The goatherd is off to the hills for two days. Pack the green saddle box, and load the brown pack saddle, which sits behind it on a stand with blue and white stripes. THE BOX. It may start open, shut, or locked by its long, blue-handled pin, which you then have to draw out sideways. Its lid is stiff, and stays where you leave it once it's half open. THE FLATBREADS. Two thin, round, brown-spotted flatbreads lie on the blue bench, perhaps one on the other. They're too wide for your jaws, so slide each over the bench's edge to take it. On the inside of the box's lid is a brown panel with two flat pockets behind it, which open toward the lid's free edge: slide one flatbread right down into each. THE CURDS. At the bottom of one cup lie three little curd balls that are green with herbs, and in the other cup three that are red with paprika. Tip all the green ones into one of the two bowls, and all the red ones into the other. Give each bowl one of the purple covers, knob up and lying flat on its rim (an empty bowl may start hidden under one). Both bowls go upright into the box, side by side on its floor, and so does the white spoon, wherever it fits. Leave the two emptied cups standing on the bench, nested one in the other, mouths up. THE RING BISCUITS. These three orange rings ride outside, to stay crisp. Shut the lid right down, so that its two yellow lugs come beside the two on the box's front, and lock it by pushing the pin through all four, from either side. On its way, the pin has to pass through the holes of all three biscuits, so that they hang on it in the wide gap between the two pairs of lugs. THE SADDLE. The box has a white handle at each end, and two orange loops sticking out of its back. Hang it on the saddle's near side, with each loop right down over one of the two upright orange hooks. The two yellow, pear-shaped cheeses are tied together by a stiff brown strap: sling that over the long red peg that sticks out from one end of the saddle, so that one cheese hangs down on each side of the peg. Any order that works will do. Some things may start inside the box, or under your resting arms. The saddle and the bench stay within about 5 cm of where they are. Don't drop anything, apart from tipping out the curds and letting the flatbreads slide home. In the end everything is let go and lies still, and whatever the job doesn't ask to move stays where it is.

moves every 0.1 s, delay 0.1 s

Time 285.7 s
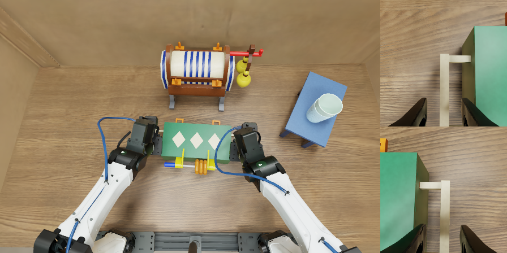C570 R540690300502586550600500496029 L460691304502587549600501494029

R502517501 L496516502
R503522496497500499500 L498513503
R503523494497499499500 L498510505
R503524494497499499500 L498510505
R504520492497499499500 L498507503
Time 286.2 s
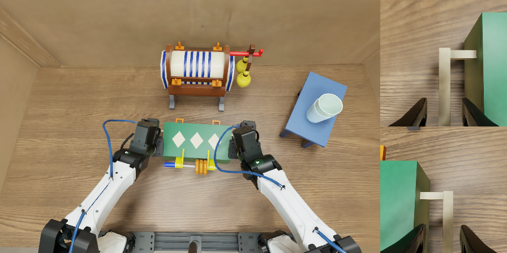C570 R540693303501585553600501495029 L460697304502588548600502494029

R503518493497499499500 L498505504
R502518494 L499505505
R502519494 L499507505
R503521493497500500500 L499508504501500499500
R503518492 L499506504
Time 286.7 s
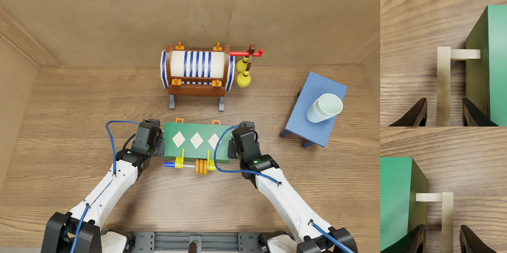C570 R540697304502585553600501496029 L460701304502588548600501494029

R503515491497500500500 L499502503
R502512491497500500500 L499501503
R502511492 L499501503
R502511492 L499501503
R502509494498499500471 L499501502501500499470
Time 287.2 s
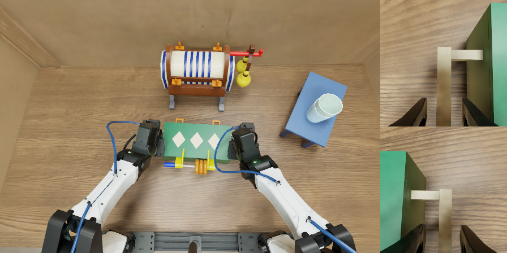C570 R540699303502585552600501495029 L460702305501588548600502494029

R500505496499499500471 L499500501501500499470
R499502498499499500492 L499499501501500500491
R500502498499500500492 L499499501500500500491
R500502498499500500492 L499499501500500500491
R500502498
R500502498
R500502498
R500502498
R500502499
R500502499
R500502499
R500502499
R500502499
R500502499
R500502499
R500502499
R500502499
R498483504502500501492 L500481507504500499491
R496465510505499502492 L500462513506500498491
R494449516506499503492 L499447517507499498491
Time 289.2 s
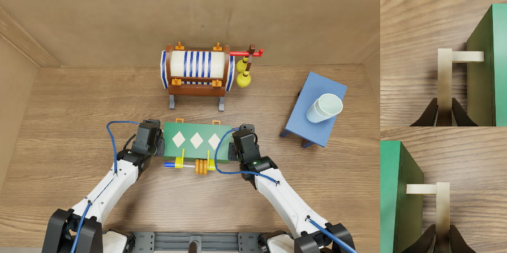C570 R541700302502586550600500495010 L460702305502588548600501494010

R493435521509499503492 L498433523509499497491
R493424529511499503492 L496420531512498498491
R494430531515499503492 L497425534516498498491
R494427533515499502492 L497423535516498498491
R495424528513499502492 L497421530514498498491
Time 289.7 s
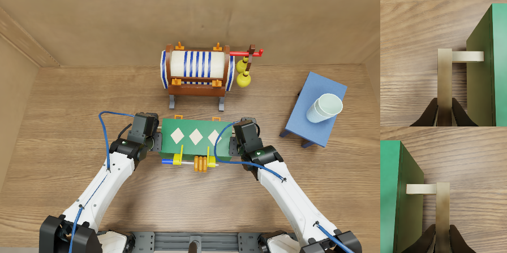C570 R540690303502590544600500495010 L459692306502591541600501493010

R495432526513499502492 L497429528514498498491
R495429530514499502492 L497426531515498498491
R495427526511499502492 L496425527512498498491
R495419528511499502492 L496417530512498498491
R496432526513499502492 L498430528514498498491
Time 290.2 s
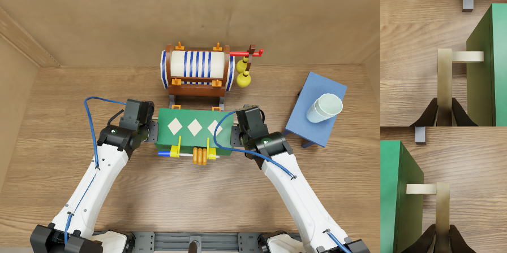C570 R539674308501590544600501496010 L458675310502591541600501494010

R497435524513499502492 L497433527514498498491
R497436521510499501492 L497435523511499498491
R497439524510499501492 L497437527511499498491
R498443528511499501492 L497441530512498498491
R500458528510499501492 L498455530511498498491
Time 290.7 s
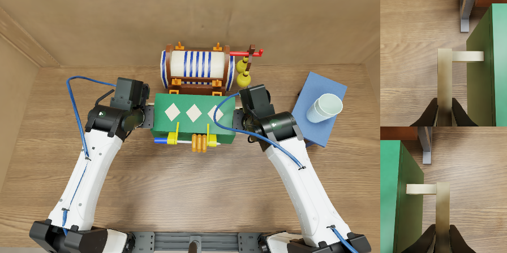C570 R538659315501589545600501496010 L457661317502591542600501494010

R500469526509499501492 L498467528510499498491
R500474522509499501492 L498472524509499499491
R500475518509499501492 L498472520509499499491
R501472516510499500492 L499470518510499499491
R501470516510499500492 L499469516511498498491
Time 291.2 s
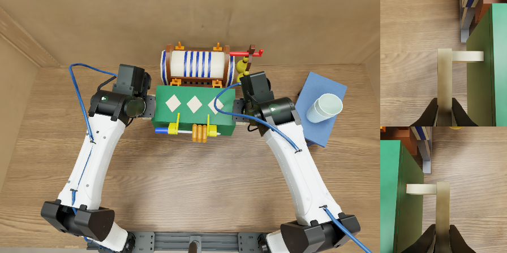C570 R539661322501590543600501495010 L458662324502592540600501494010

R500470516511499500492 L499469516511498499491
R500470516511499500492 L499469516511499499491
R502470516511499499492 L500469517511499499491
R502470516511499499492 L500468517512499499491
R501468514511499499492 L500466515512499499491
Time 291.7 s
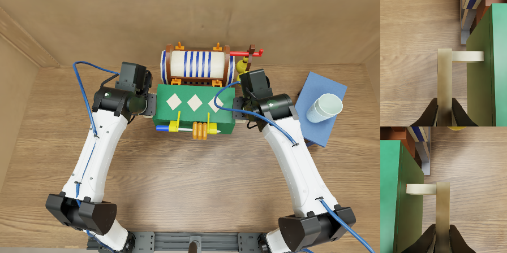C570 R539663324501591542600501495010 L458664327501592539600501494010

R501466513511499499492 L500464513512499499491
R501465512512499499492 L500463513512499499491
R500465512512499500492 L499463513512499499491
R501465511512499500492 L500463513513499499491
R501465512512499499492 L500464513513499499491
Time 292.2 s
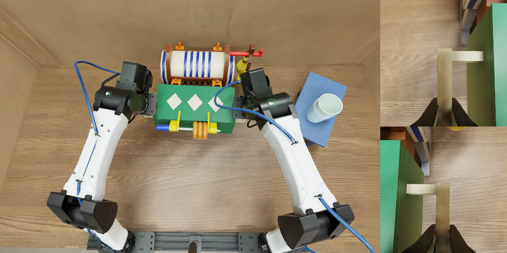C570 R539663325501591541600501496010 L458664327501592538600501494010

R501466511511499499492 L500465512512499499491
R501469510511499499492 L499467511511499499491
R500476508509499500492 L499473509510499499491
R501491497 L499489498
R501500490 L499499491
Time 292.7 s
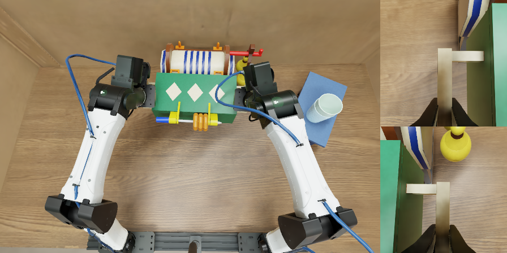C570 R539655330501585552600501496010 L458656332502587549600501494010

R501500491 L499500491
R501501492 L499500492
R500502494 L498501495
R500504496 L499503497
R499506497 L499504498
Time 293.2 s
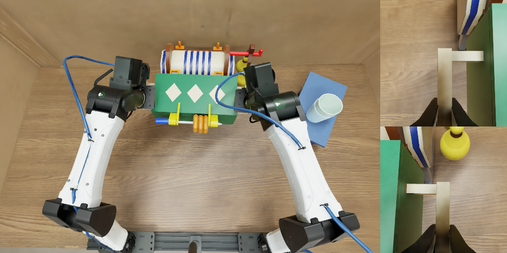C570 R539653329501585552600501496010 L458655331502587550600501494010

R499506498 L499504499
R499504499 L499502500
R500503499
R499503499
R499502500
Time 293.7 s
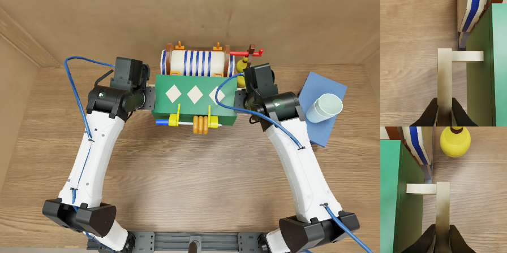C570 R539654328501586551600501496010 L458656330502587548600501494010

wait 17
R501506500499500499492 L499505500499500500491
R501512500498500499492 L499510500
R501516501 L499513500
R501518502 L498516500
R501521500 L498519498
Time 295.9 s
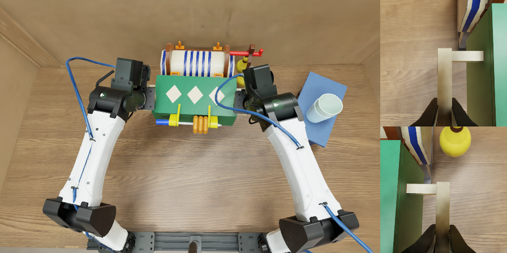C570 R539656328502586551600500496010 L458658331502587548600501494010

R501522499 L498522498
R500525498 L498524496
R500522497499499500492 L497520495
R499517498 L497514495
R500511496 L497507493
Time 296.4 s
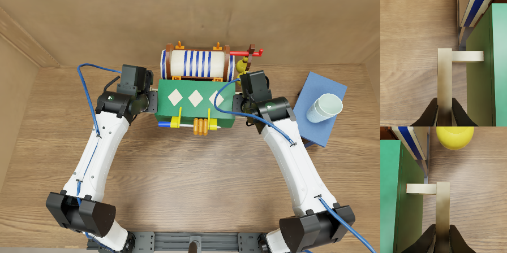C570 R539665329503586550600500496010 L459667332503588547600500493010

R500506497 L498503494
R500505498 L498503495
R500506498 L498505496
R499507499 L498505497
R499507500 L498506497
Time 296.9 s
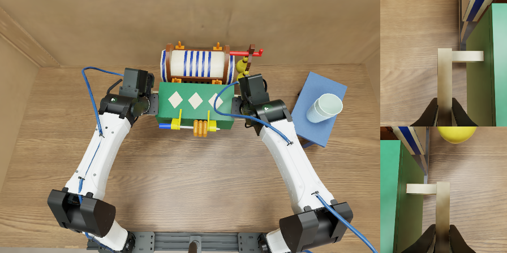C570 R539668329502587550600500496010 L458670332503588547600500494010

R499507499 L499506496
R500506497 L499505495
R500506497 L499505495
R500506496 L499505495
R500506496 L499505495
R500506496 L499505495
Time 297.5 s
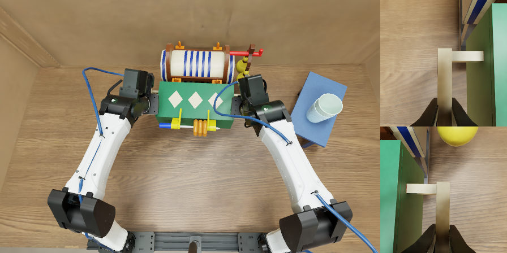C570 R539669330502586551600500496010 L458671333503587548600500494010

R500506497 L499504495
R500505497 L499505495
R500504497 L499505495
R500504498 L499504495
R500504497 L499504496
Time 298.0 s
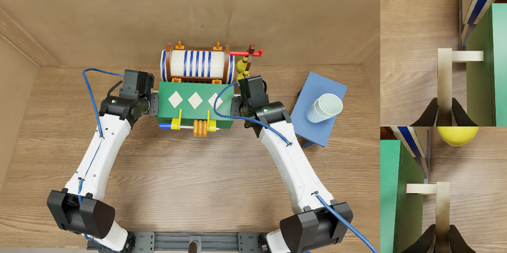C570 R539669330502586552600500496010 L458671332503587549600500494010

R500503498 L499504496
R500503499 L499504497
R500503499 L500504497
R500503499 L500504498
R500503499 L500503498
R500503499 L500503498
R500503499 L500503498
R500502499 L500503498
R500503499 L500503498
R500503499 L500503498
R500502499 L500503498
R500502499 L500503498
R500502499 L500503499
R500502499 L500503499
R500502499 L500503499
R500502500 L500503499
R499505498502500499492 L499506497502500500491
R497508496505500499492 L499510495505499500491
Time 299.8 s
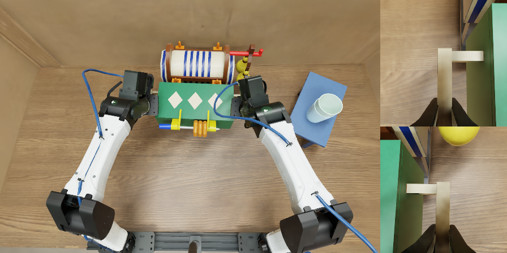C570 R539669330501585552600500497010 L458671332503587549600500494010

R498507496503500499492 L499509496503500500491
R499505498 L499507496
R499504499499500500518 L499506498499499500517
R498505499499500500518 L499506498499499500517
R498503501500501501512 L500505498499500500513
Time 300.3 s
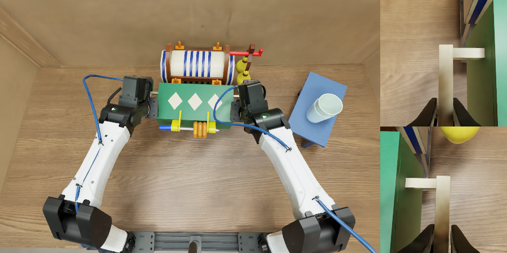C570 R539672327502585553600498499020 L457672331502585553600500496019

R496491509505504504500 L505502501
R496492509505504504500 L506501502
R497493507504504504500 L506501502
R497485507504504503500 L505491504
R497477508504503503500 L505481507503502500500
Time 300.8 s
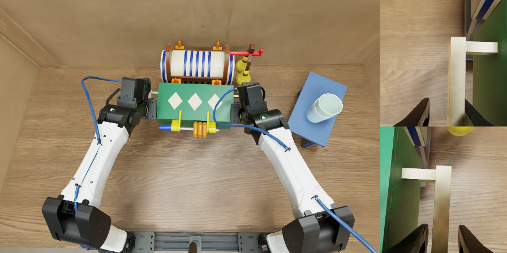C570 R539673328502585553600498499026 L456673330502586552600500497025

R496464505505502503500 L507468505504502500500
R497456502505501502500 L510458502505503500500
R498457493504501502505 L510457494504503500505
R500456488504501502505 L510456488504503500505
R503464475503501501520 L506465478503502500520
